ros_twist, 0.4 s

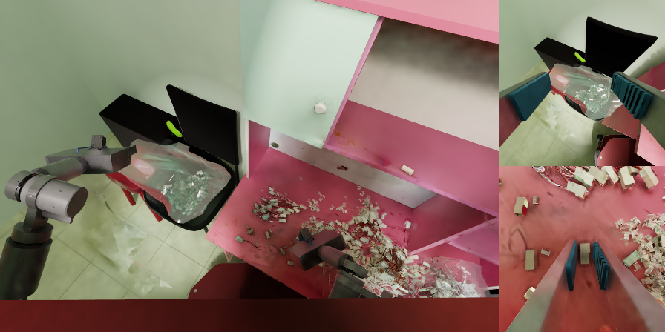R 283 -176 18, 45 22 -87, 43 -90 0, 19. L 468 373 291, 74 0 -67, 1 -100 1, 74. Base. Camera 60 -1 845, 54 -1 -84, -1 -100 0

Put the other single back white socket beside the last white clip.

right_twist: {linear: {x: -0.008, y: 0.006, z: 0.090}, angular: {x: 0.02, y: -0.01, z: 0.00}}
right_gripper: {position: 0.058}
left_twist: {linear: {x: 0.000, y: 0.000, z: 0.000}, angular: {x: 0.00, y: 0.00, z: 0.00}}
left_gripper: {position: 0.074}
cmd_vel: {linear: {x: 0.000, y: 0.000}, angular: {z: 0.000}}
